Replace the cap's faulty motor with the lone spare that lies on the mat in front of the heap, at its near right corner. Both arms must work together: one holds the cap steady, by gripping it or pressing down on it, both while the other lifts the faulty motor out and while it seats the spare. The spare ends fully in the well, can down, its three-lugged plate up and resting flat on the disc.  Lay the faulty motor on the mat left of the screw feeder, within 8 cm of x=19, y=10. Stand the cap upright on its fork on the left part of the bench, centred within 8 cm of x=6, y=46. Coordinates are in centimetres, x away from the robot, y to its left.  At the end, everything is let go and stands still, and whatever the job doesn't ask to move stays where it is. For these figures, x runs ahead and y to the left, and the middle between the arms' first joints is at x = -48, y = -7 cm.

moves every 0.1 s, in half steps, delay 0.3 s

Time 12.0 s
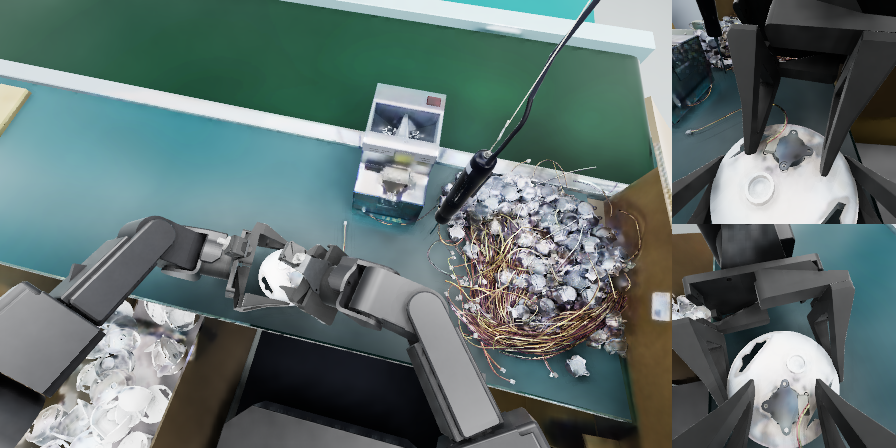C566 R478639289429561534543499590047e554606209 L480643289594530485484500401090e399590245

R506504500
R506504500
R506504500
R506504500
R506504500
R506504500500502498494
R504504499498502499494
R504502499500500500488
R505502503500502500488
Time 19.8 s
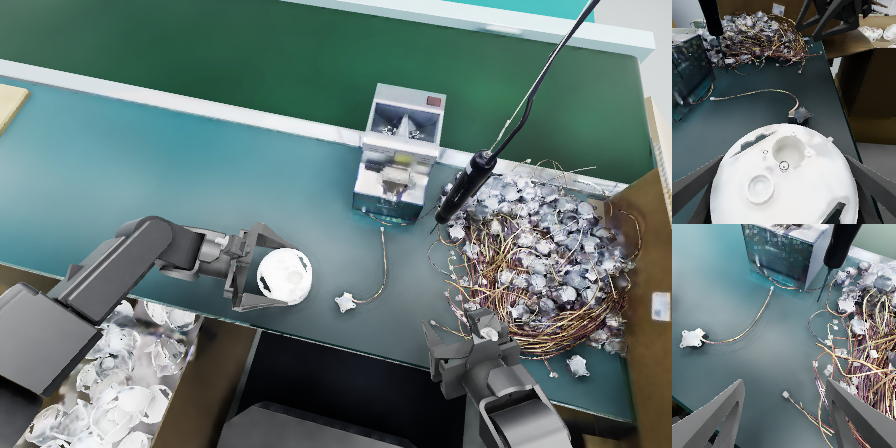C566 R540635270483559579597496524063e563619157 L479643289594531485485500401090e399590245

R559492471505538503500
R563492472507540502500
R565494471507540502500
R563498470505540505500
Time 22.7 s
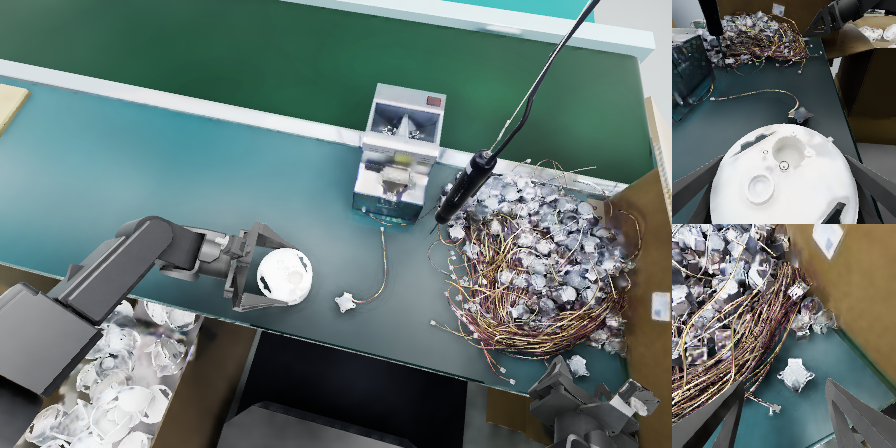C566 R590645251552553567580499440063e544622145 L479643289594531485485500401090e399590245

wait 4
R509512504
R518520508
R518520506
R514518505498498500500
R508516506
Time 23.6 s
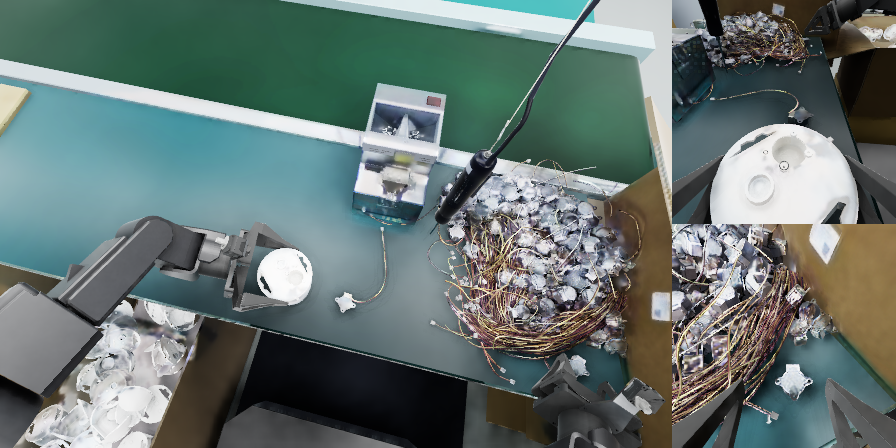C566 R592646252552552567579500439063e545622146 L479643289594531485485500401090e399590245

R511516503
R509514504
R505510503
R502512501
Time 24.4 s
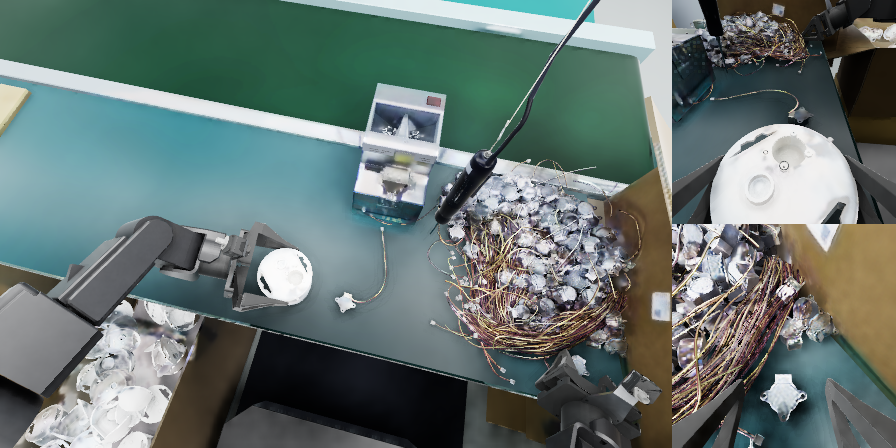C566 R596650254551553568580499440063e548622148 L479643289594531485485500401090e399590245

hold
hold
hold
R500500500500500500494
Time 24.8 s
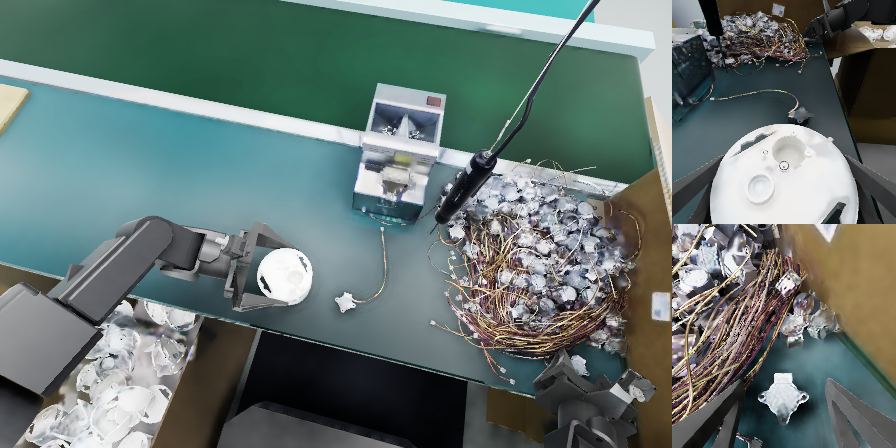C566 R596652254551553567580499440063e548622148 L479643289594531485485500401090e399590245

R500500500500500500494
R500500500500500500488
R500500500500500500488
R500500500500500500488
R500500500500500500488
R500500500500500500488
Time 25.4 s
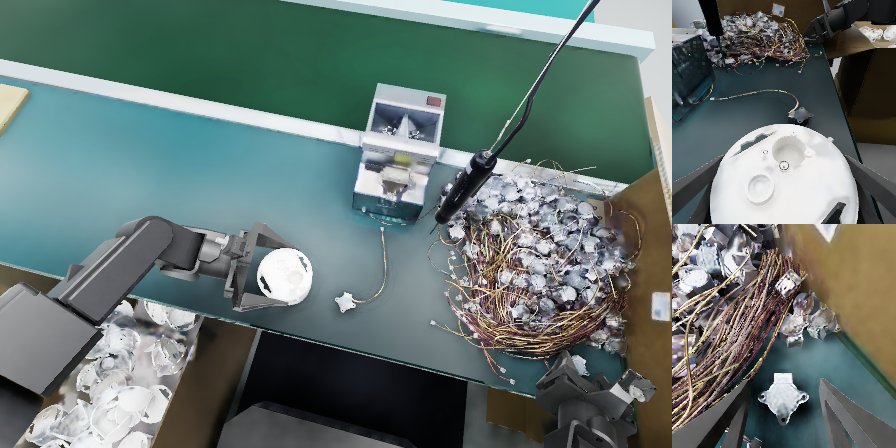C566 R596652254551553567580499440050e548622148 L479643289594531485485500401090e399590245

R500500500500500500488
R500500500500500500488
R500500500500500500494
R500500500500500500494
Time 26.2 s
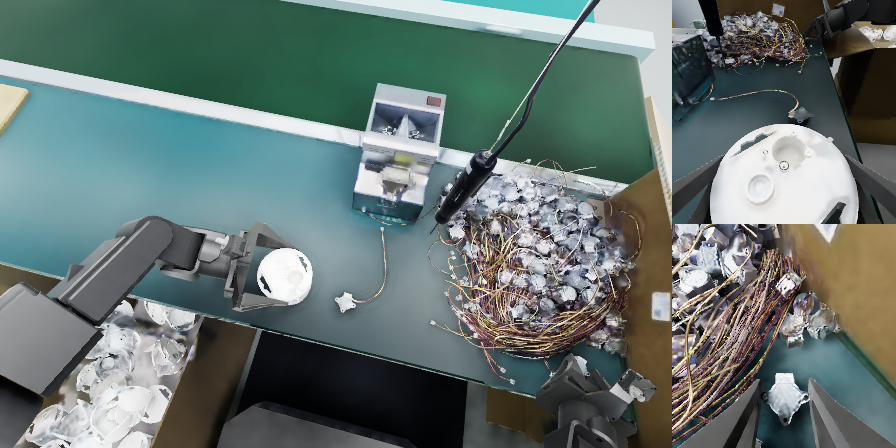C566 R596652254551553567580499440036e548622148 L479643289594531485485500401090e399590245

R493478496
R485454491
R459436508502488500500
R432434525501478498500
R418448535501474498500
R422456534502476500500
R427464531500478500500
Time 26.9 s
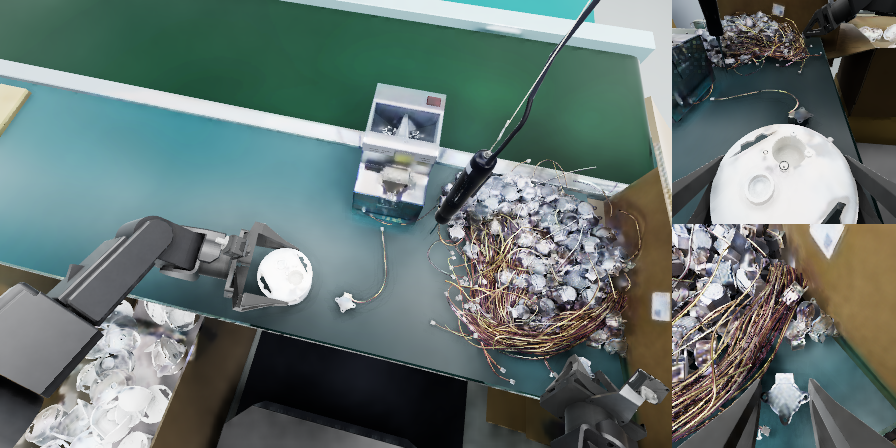C566 R592646254548556568582500442036e548622147 L479643289594531485485500401090e399590245

R421466532502474500500
R418468533502468500500
R440472525502476500500
R448472521502474500500
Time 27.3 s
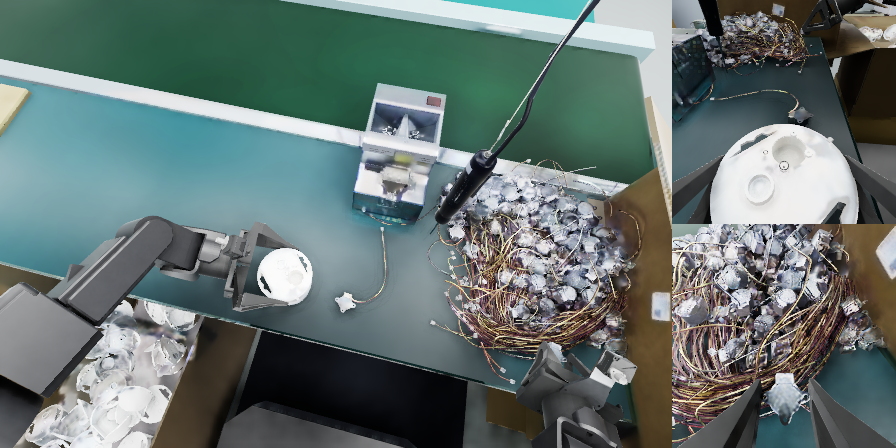C566 R579641259536558573590500456036e549622148 L479643289594531485485500401090e399590245

R434474523500468500500
R445478518500476498500
R441476521502476501500
R429478522500468502500
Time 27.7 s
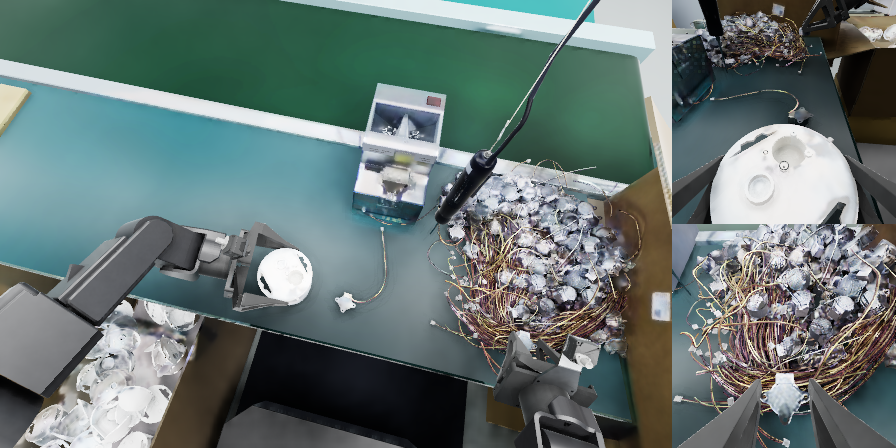C566 R567638263522559578596499474036e551622149 L479643289594530485485500401090e399590245

R441478519502474500500
R441476519502474500500
R428480518498468500500
R440480517500474500500
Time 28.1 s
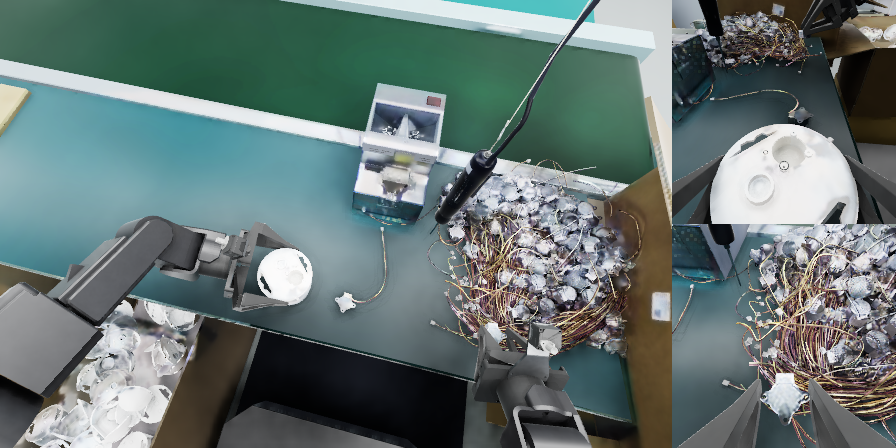C566 R555637267505561579600500493036e554621152 L479643289594530485485500401090e399590245

R443480519502474501500
R430488518498468500500
R440488517500474498500
R440492517498476500500
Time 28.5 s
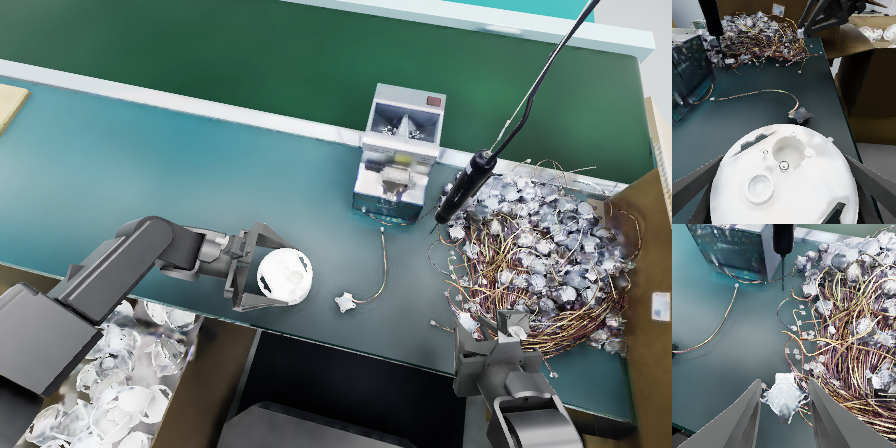C566 R545635270492562578600501510036e557621156 L479643289594530485485500401090e399590245

R429496514495470503500
R440496515496474501500
R445492518498476500500
R432496515496470501500
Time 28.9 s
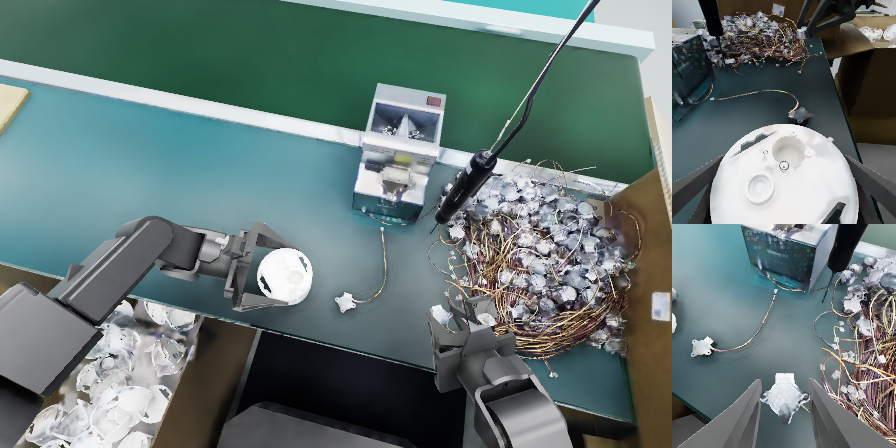C566 R533632272477563574596502528036e559620162 L479643289594530485485500401090e399590245

R439498513498474500500
R440494517498474500500
R425496515494468501500
R438496516496476501500
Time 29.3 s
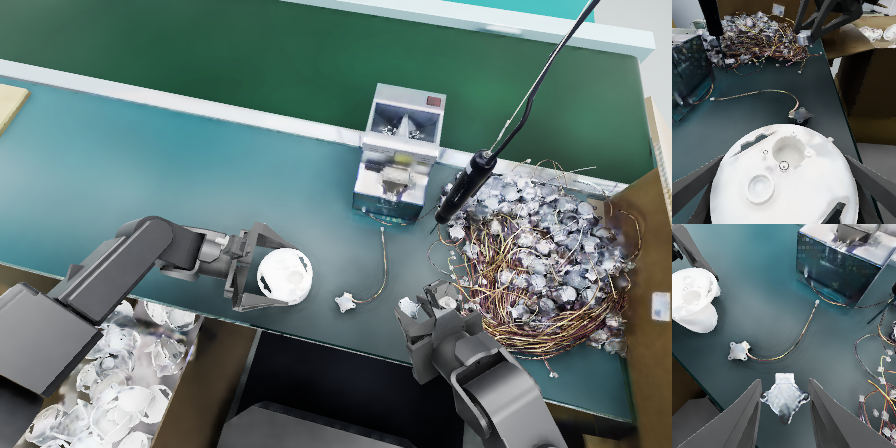C566 R523631275464565567589503545036e561619170 L479643289594530485485500401090e399590245

R435490519499476502500
R419494512495468503500
R429496514497474503500
R428488518499474504500
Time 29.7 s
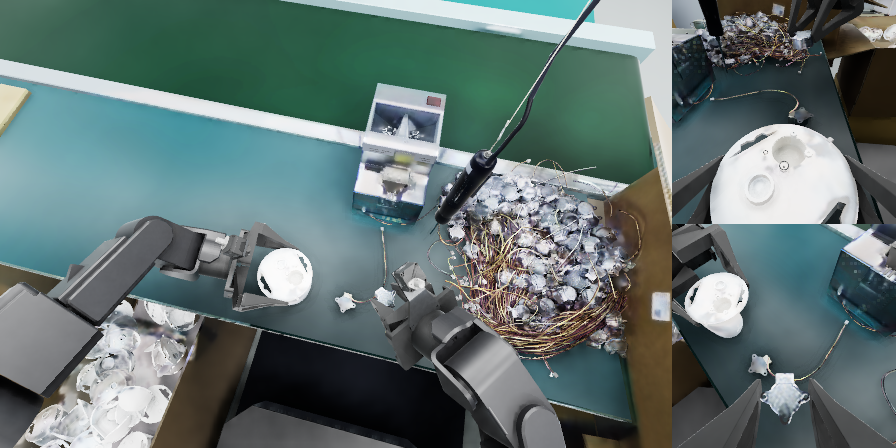C566 R513630278453566558580504560036e562617180 L479643289594530485485500401090e399590245

R420496512495468503500
R431498513494474501500
R430492518497472503500
R431502511496468501500
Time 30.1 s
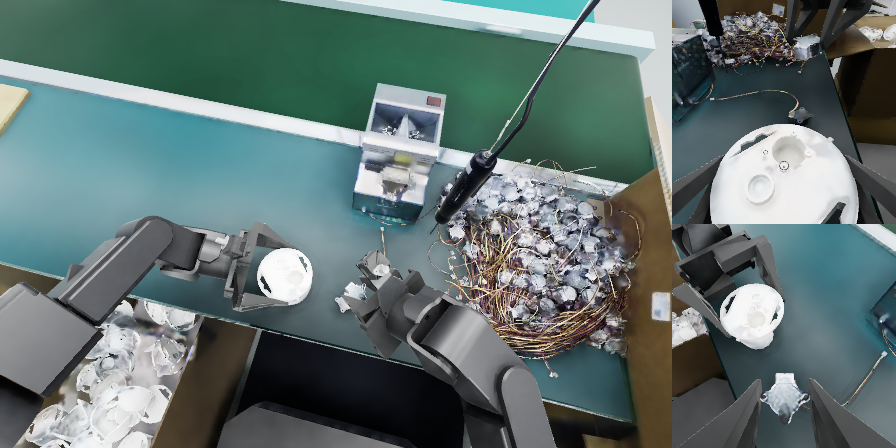C566 R502629280442567546567508574036e561614189 L479643289594530485485500401090e399590245

R444506514496478499500
R450508513497488503500
R454516507497490503500
R456520505496492499500
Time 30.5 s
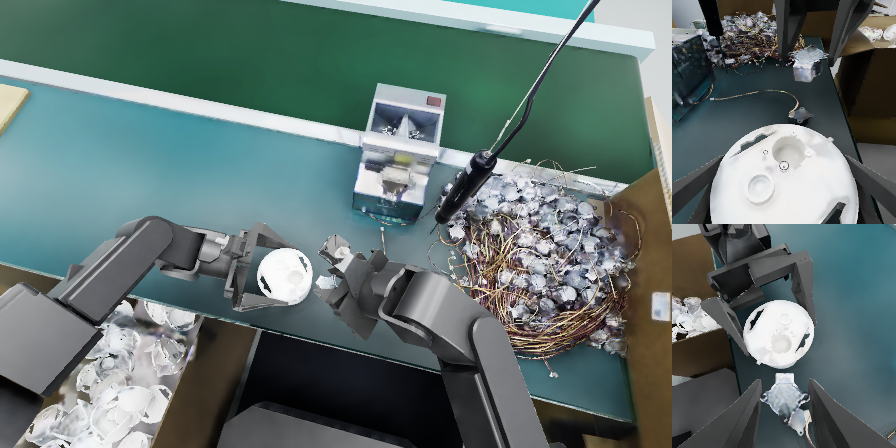C566 R491629284434567533552510585036e559610201 L480643289594530485485500401090e399590245

R460510506500492500500
R466508504502494500500
R474512502
R474510502500494500500
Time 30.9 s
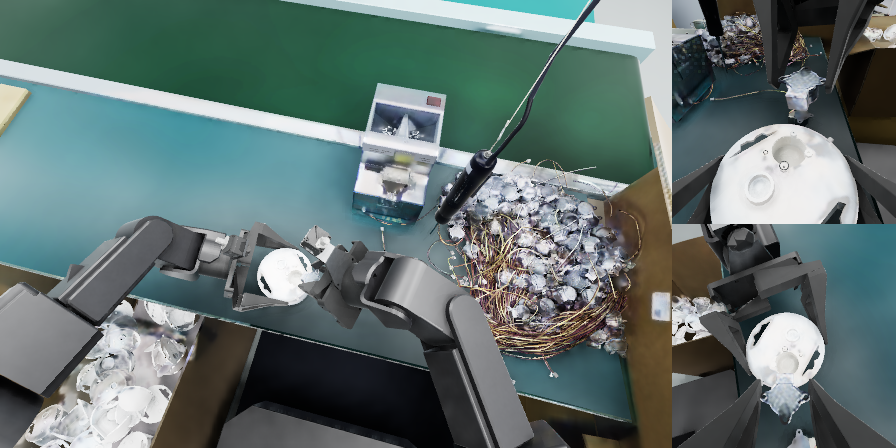C566 R486631286431567529548512587036e557608206 L480643289594530485485500401090e399590245

R472508503500492500500e493488522
R472508505
R474510502
R477506500
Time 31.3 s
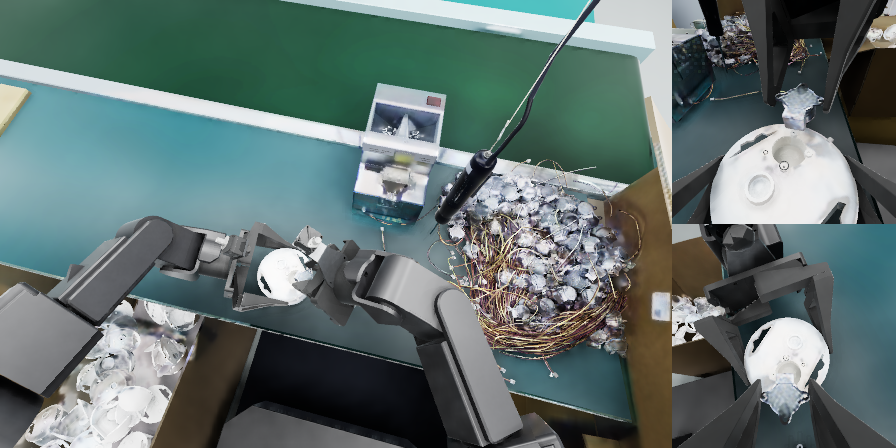C566 R483633287430566527546512588036e555607208 L480643289594530485485500401090e399590245

R479502497
R481496499
R483496498
R483496498
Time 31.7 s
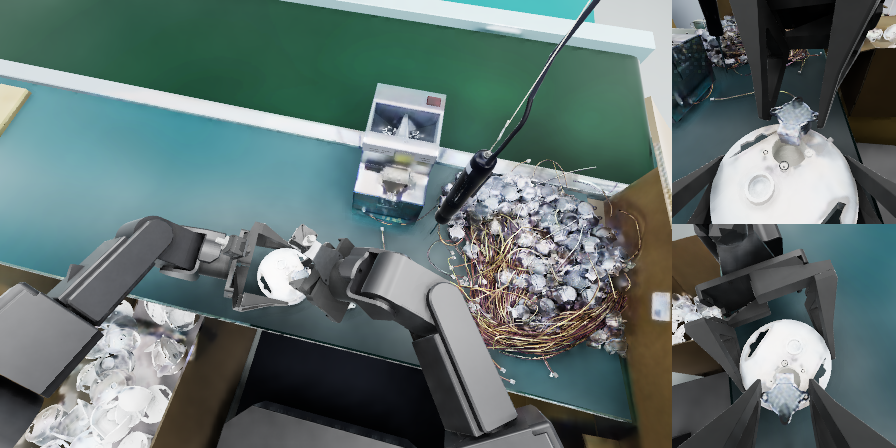C566 R482635288430567526545513588036e555606210 L480643289594530485485500401090e399590245

R483496498
R485496498
R491498498
hold
hold
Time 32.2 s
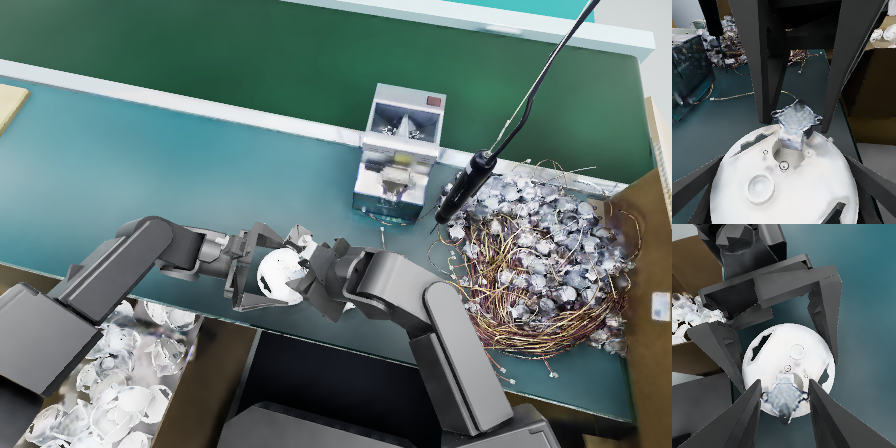C566 R480635287430567526545512589036e554606210 L480643289594530485485500401090e399590245

hold
R497506503
R495514505
R495516503
R498512500
R498510500
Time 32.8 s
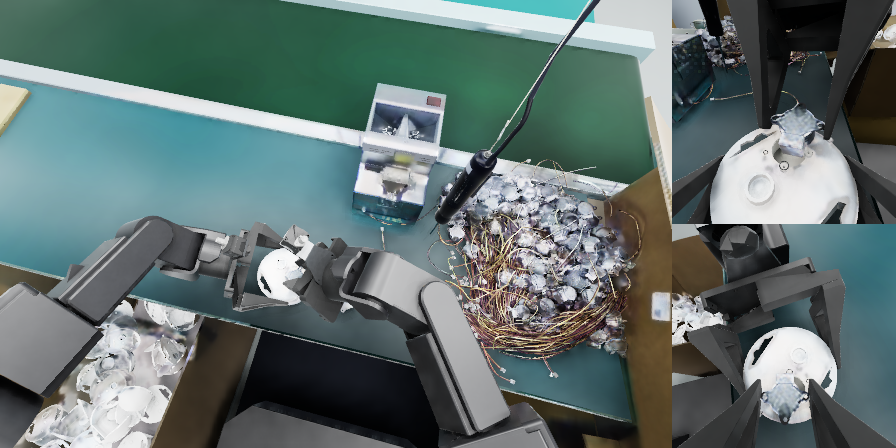C566 R479635288430567526544511589036e554606211 L480643289594530485485500401090e399590245

R499510502
R499510502e507490513
R497508505e507488513
R502512501502498500500
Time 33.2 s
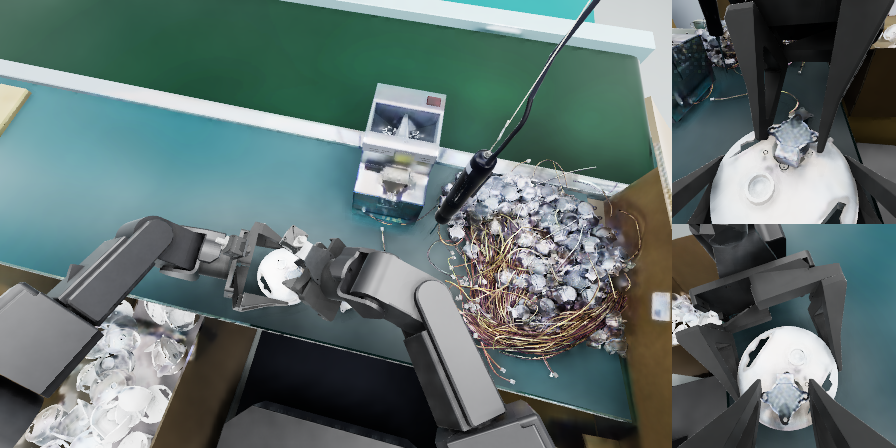C566 R479637288430567526545512589036e553605211 L480643289594530485485500401090e399590245

R504514499503500505500
R503514497510500508500
R503514497517502510500
R503512497519504512500
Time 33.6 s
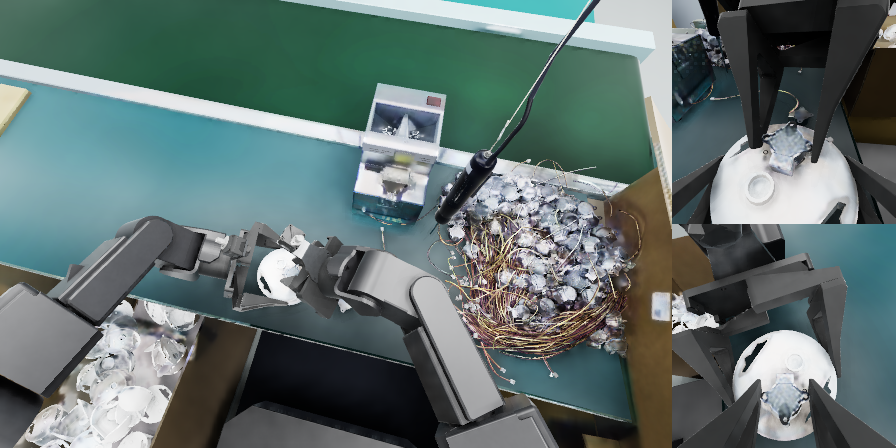C566 R478638289429565527543510590036e554604212 L479643289594531485485500401090e399590245

R503510497517502512500
R503506497510502506500
R503506497
R503502497
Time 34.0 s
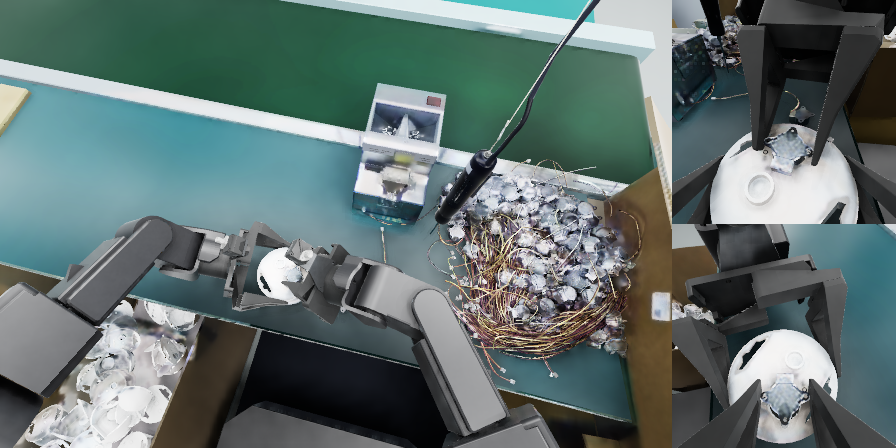C566 R478639289425556534543502590036e556605210 L479643289594531486485500401090e399590245

R503504497
R503502497
R503504497
R503504497
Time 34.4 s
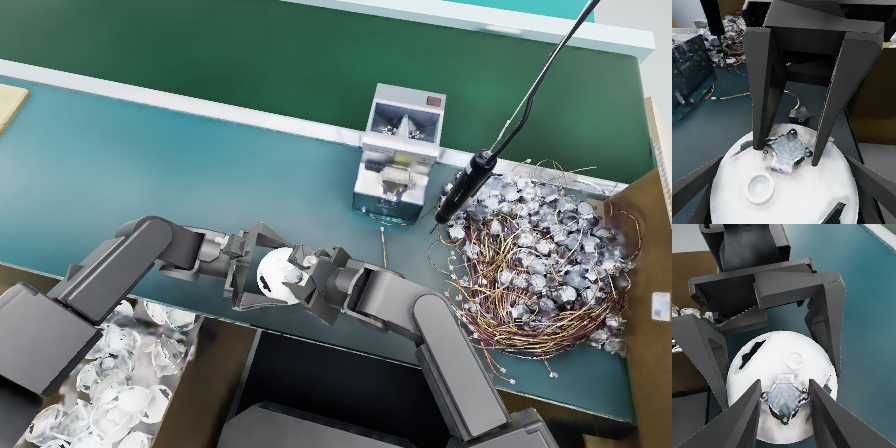C566 R478639289424554536543500590036e557605209 L479643289594531486485500401090e399590245

R503504497
R502502500500500500508
R500500500
R500500500500500500514
R500502498500500500512
R500502498500500500508
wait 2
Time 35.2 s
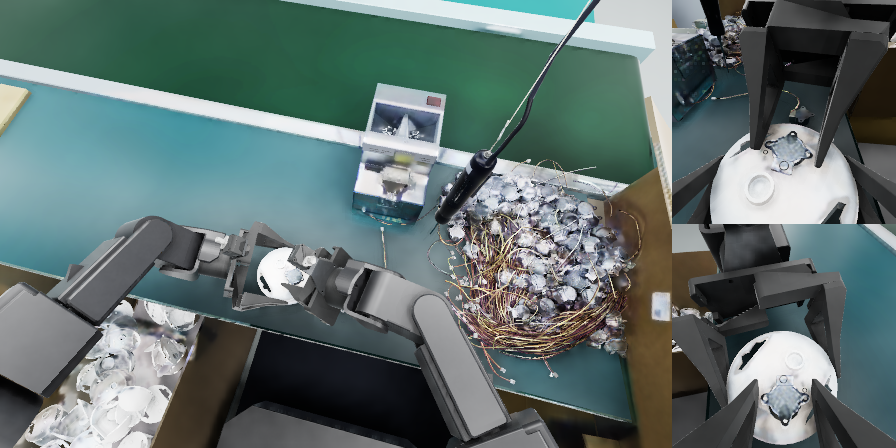C566 R478639289424554536543500590044e557605209 L479643289594531486485500401090e399590245

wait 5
R508478498500506500500
R514454497500510500500
R526444489502518508500
R543450489506528507500
R559466481506534507500 L495482503500498500500
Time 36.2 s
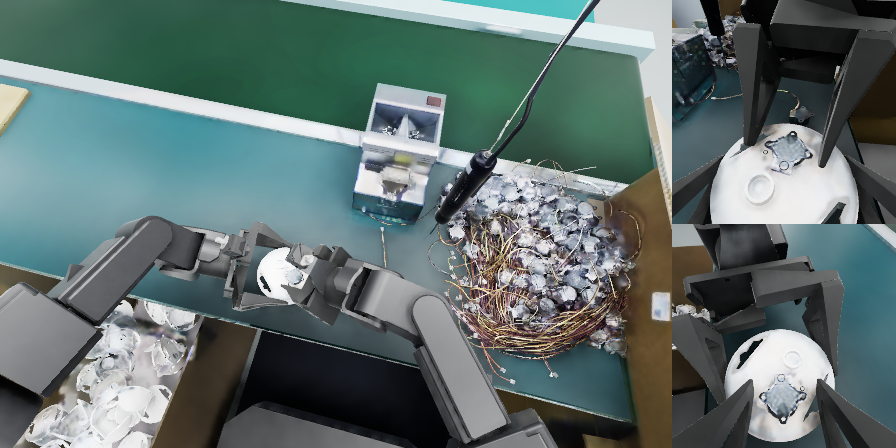C566 R478638289426556537545499589048e557606208 L479643289594531486485500401090e399590245

R560472475506536507500 L489466507500492500500
R560470475508536506500 L462462520501482498500
R562470476508536506500 L432460542505472495500
R544478485505522505500 L433470544506478499500
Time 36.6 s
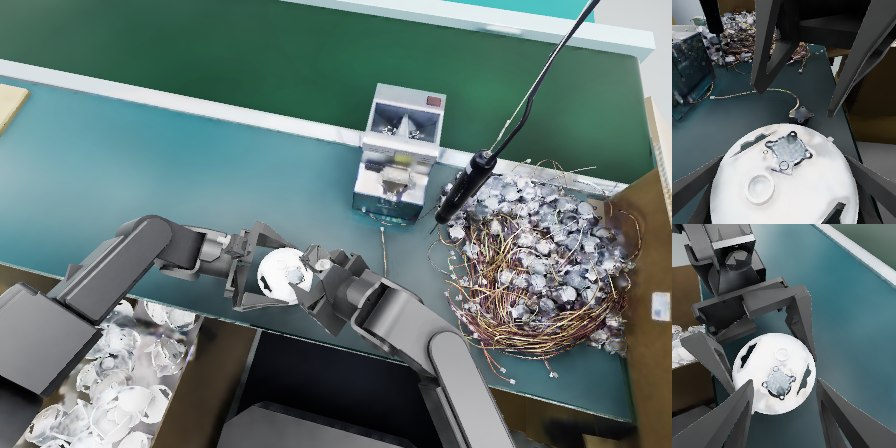C566 R486631287435552555564500576048e558613195 L480642288594532486486497401090e397591243

R544482485505516503500 L432478542506478500500
R554486486504520501500 L435480545506474499500
R566486483504524501500 L425480546503470497500
R568496477502522501500 L409484550502468500500
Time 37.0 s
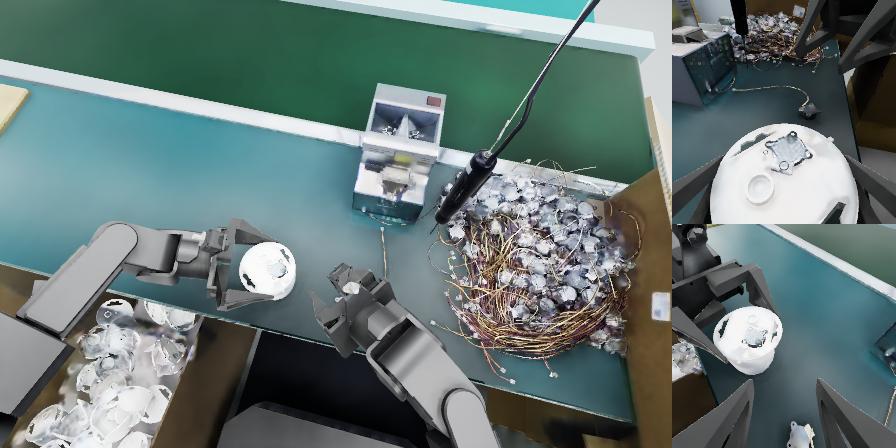C566 R493628283443549566576501565048e557617184 L472640292595532498498498400090e391592238

R573492480502522501500 L410480553504470499500
R578490480502522500500 L414482551504470499500
R580492480504522499500 L412482551504468499500
R580492480504522499500 L407486548504468501500
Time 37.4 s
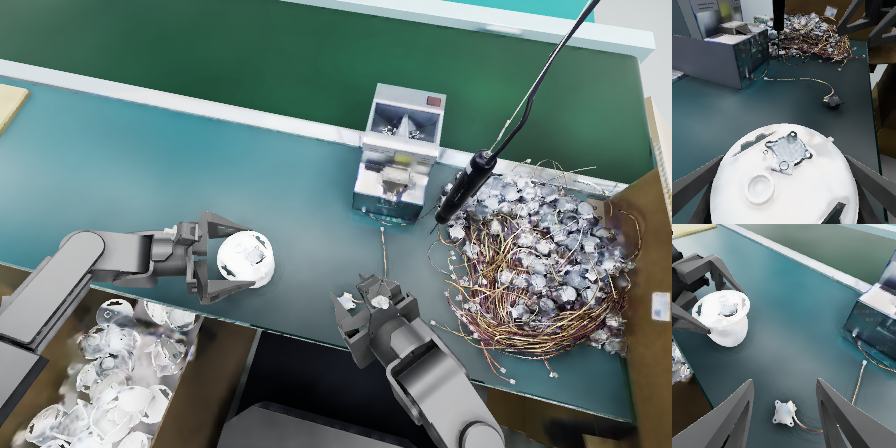C566 R503626281452547574584501554048e558619176 L462639298594531514515498401090e386592233

R581494480502522500500 L407488548502468501500
R581494480502522500500 L407484550502468500500
R581494478504522499500 L407482550504468499500
R579494478503522497500 L407484548504470501500
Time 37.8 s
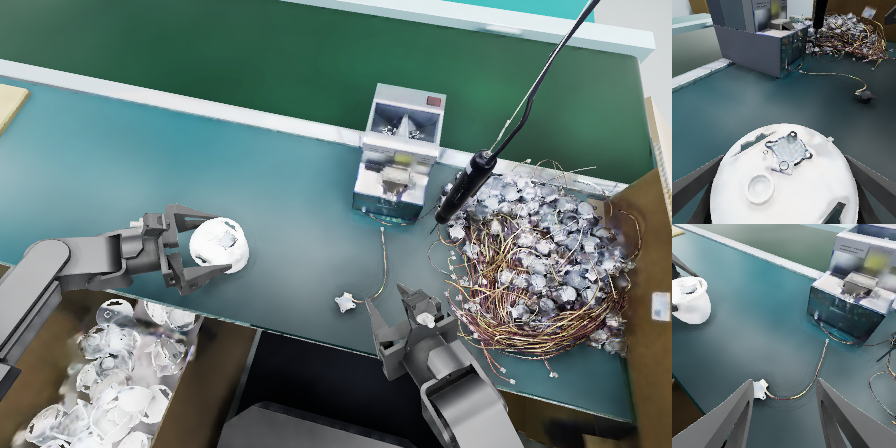C566 R516625277464546581591501541048e560620167 L449639305590531531533498406090e382592228

R579494478501522498500 L405484549502470501500
R579492478502522500500 L405482551502468500500
R579492478502520500500 L407480548504468501500
R579494476502520500500 L404482545504468501500
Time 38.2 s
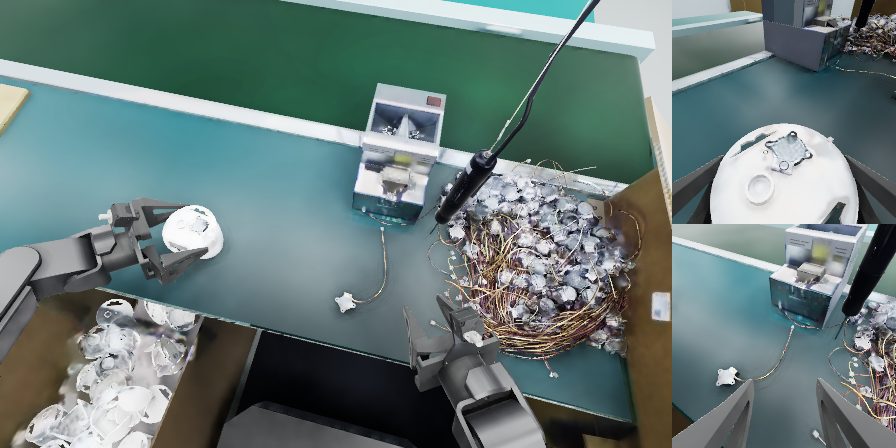C566 R529625274476545586596500527048e561620159 L436640311583531547550498413090e378591225

R581492478504522499500 L404480545504468499500
R577494477502520500500 L405480547504468499500
R559494481501516498500 L404480545504468501500
R546492486501512498500 L406480544502470501500
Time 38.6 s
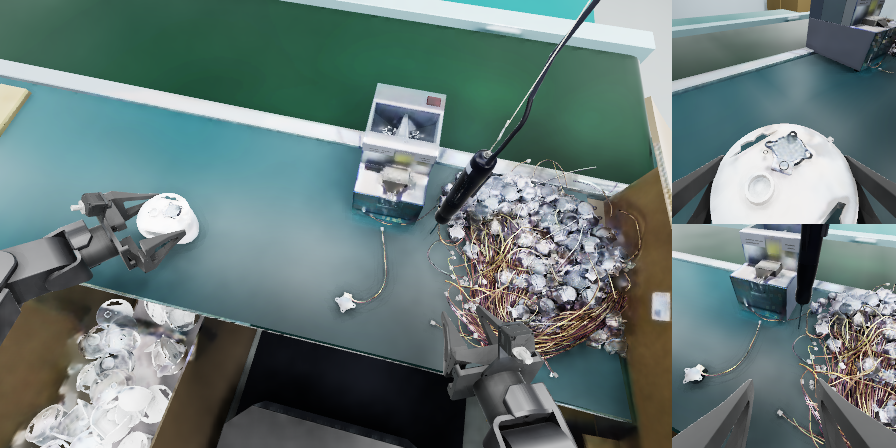C566 R542624271488544589599500513048e562619153 L423640319572532562565498424090e377591223

R532492490502508500500 L413476540504472501500
R529494491 L428474535504478499500
R519496493 L442474531506482499500
R515496494 L446482530506484500500
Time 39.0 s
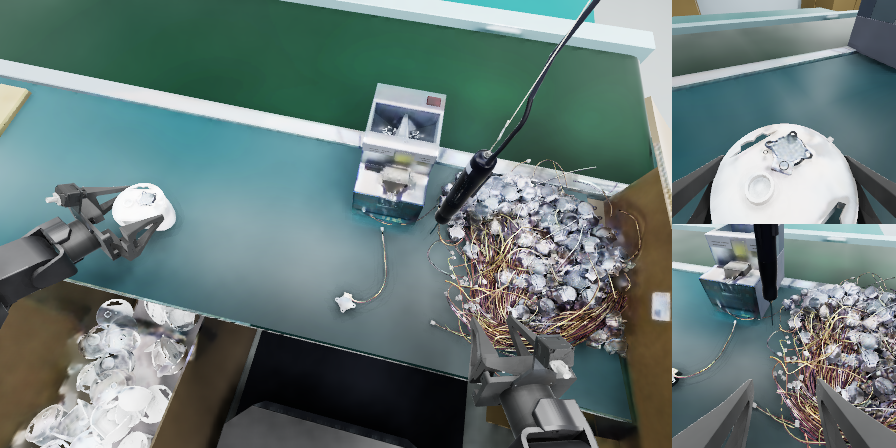C566 R551624268497543590600500503048e563618149 L410641325560533573578499437090e376591222

R511496495 L450480531506486500500
R513496495 L454478532506486500500
R511496495 L463478526504490501500
R509496496 L470482522504492501500
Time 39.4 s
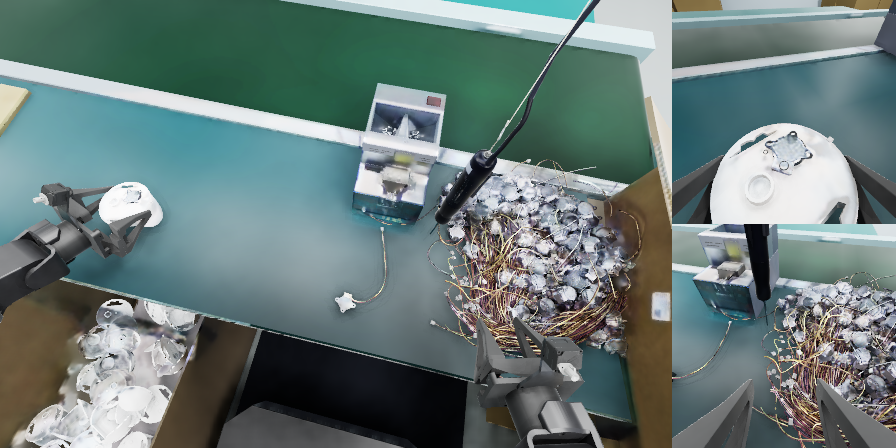C566 R553624268498543590600500502048e563618148 L403643327553533578583498445090e376591222

R503498497 L469488522504492501500
L470494520504492501500
L472498519502492501500
L475502515500492502500
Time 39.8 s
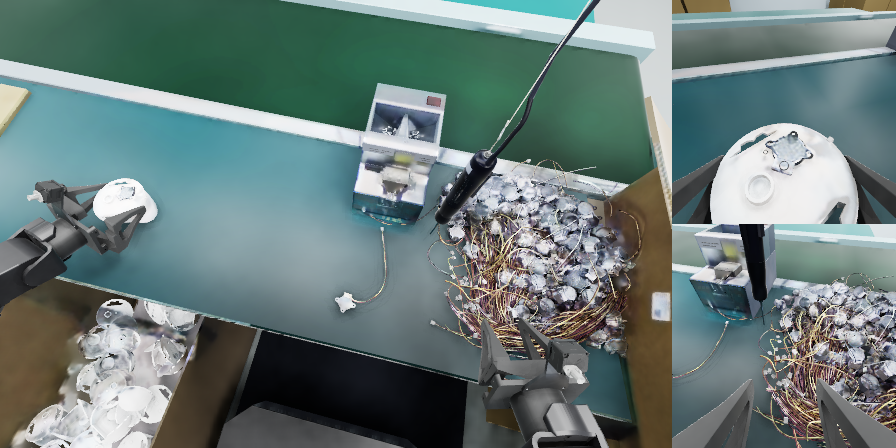C566 R554624267499543590600499501048e563618148 L400643328550532580585498448090e377590223

L477500514500492502500
L480500509500494502500
L480502509499494502500
L480500509499494502500
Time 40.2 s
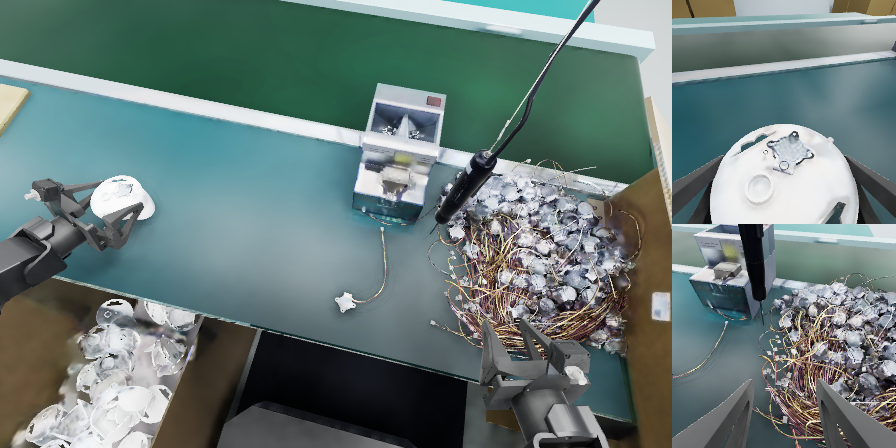C566 R554624267499543590600499501048e563618147 L399643330549530582586499449090e377590225

L480500509499494504500
L480500509499494502500
L480498511500494502500
L480498509500494502500
L480500509499494502500
L489500505500498502508
L500498500500500500500
